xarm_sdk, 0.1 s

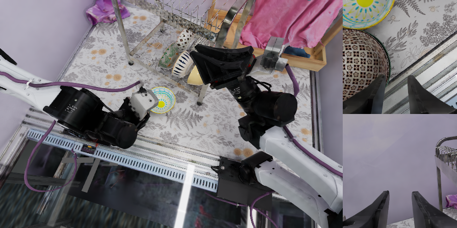R 169 -47 386, 30 76 58, 95 -28 -13, 24. L 54 90 150, 61 -39 -69, -61 -79 -9, 23. Camera -135 -64 705, 39 11 -91, 26 -96 0
right.set_servo_cartesian([169.4, -47.2, 386.1, -13.0, -53.7, -95.6])
right.set_gripper_position(227)
left.set_servo_cartesian([53.8, 89.6, 150.3, -172.8, -45.9, -42.9])
left.set_gripper_position(214)

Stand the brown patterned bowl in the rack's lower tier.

right.set_servo_cartesian([169.5, -47.3, 386.1, -13.2, -53.7, -95.5])
right.set_gripper_position(223)
left.set_servo_cartesian([51.2, 109.8, 144.0, -159.5, -44.6, -52.7])
left.set_gripper_position(222)
